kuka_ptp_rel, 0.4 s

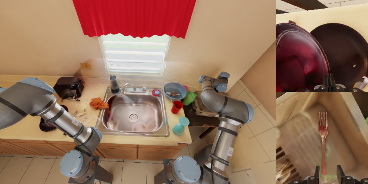R joints -116 -151 -48 -71 90 -172, 700 -795 -22, 0 0 -100, 56 83 0, 32. L joints -19 -113 -90 -92 81 251, 331 732 123, 1 -44 -90, -2 90 -44, 6. Camera -101 -46 911, 67 2 -74, 4 -100 1

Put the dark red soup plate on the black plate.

R: PTP_REL {A1 0.03, A2 -0.14, A3 0.34, A4 -0.29, A5 -0.04, A6 0.05}
L: PTP_REL {A1 0.44, A2 -4.11, A3 0.04, A4 3.99, A5 0.19, A6 0.40}
L: GRIP(0.2)
